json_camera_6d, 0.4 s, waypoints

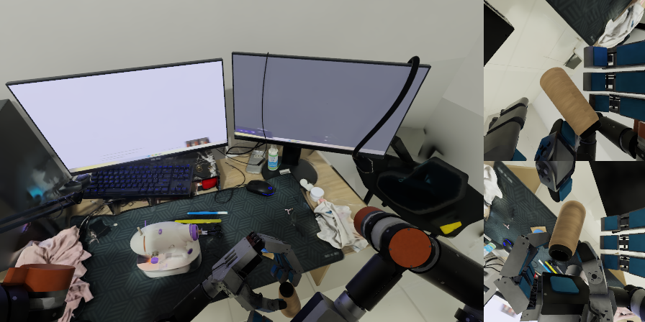R 124 344 513, -12 -7 99, 94 -32 9, 68, tips -99 -54 143, -118 -138 144, -89 -153 141, -64 -171 138. L 101 297 522, 72 69 2, 52 -56 65, 24, tips -99 65 136, -98 113 134, -62 112 121, -34 124 113. Base. Camera 743, -1 -75 -66
{"right": {"position": [0.124, 0.344, 0.513], "rotation": [-0.310, -0.945, -0.102, 0.944, -0.319, 0.091], "gripper": 0.068, "thumb": [-0.099, -0.054, 0.143], "index": [-0.118, -0.138, 0.144], "middle": [-0.089, -0.153, 0.141], "ring": [-0.064, -0.171, 0.138]}, "left": {"position": [0.101, 0.297, 0.522], "rotation": [-0.461, 0.456, 0.761, 0.516, -0.560, 0.648], "gripper": 0.024, "thumb": [-0.099, 0.065, 0.136], "index": [-0.098, 0.113, 0.134], "middle": [-0.062, 0.112, 0.121], "ring": [-0.034, 0.124, 0.113]}, "base": [0.000, 0.000, 0.000]}

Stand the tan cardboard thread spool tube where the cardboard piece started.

{"right": {"position": [0.111, 0.318, 0.546], "rotation": [-0.313, -0.944, -0.100, 0.943, -0.322, 0.087], "gripper": 0.069, "thumb": [-0.100, -0.054, 0.142], "index": [-0.118, -0.138, 0.144], "middle": [-0.089, -0.153, 0.141], "ring": [-0.064, -0.171, 0.138]}, "left": {"position": [0.101, 0.297, 0.522], "rotation": [-0.462, 0.456, 0.761, 0.516, -0.560, 0.648], "gripper": 0.023, "thumb": [-0.100, 0.065, 0.136], "index": [-0.098, 0.113, 0.134], "middle": [-0.062, 0.112, 0.121], "ring": [-0.035, 0.125, 0.114]}, "base": [0.000, 0.000, 0.000]}
